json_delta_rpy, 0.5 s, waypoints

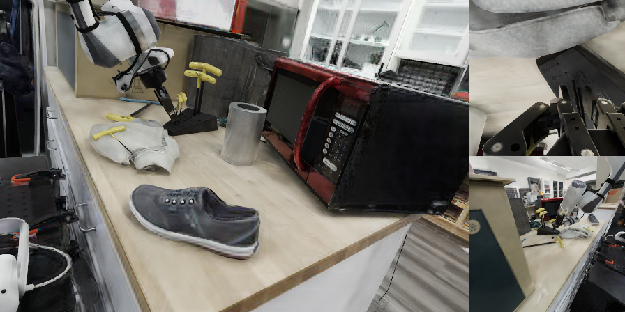R 541 136 53, 50 -13 -85, 24 97 -1, 22. Camera 144 -657 307, 61 70 -38, 79 -59 18

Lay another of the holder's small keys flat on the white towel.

{"arm": {"position": {"x": 2.5, "y": 1.2, "z": -5.8}, "rotation": {"roll": 0.1, "pitch": 0.4, "yaw": -0.1}}}
